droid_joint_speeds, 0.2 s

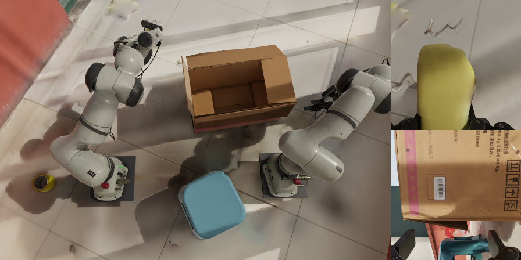R joints -38 60 -18 -94 45 59 -84, 328 -628 158, -5 100 0, 0 0 -100, 88. L joints -36 60 26 -88 2 176 -14, 805 264 120, 61 9 -79, -21 -94 -27, 47. Camera -149 -8 1335, 29 0 -96, -2 -100 -1

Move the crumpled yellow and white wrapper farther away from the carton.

[0.00, 0.00, 0.00, 0.00, 0.00, 0.00, 0.00, 0.00, 0.81, 0.42, -0.60, 1.03, 0.25, -0.26, 0.74, 0.92]
